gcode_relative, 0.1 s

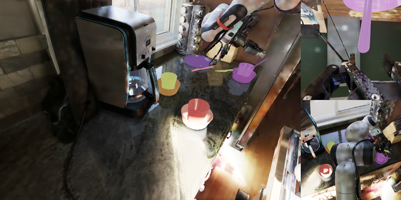R 333 -421 164, -92 -17 -35, 18 -98 1, 48. Camera 263 537 442, 51 -61 -61, -75 -66 2

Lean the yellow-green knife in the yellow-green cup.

G91 G1 X7.5 Y0.0 Z4.7 A0.5 B-0.8 C0.1 S29.6
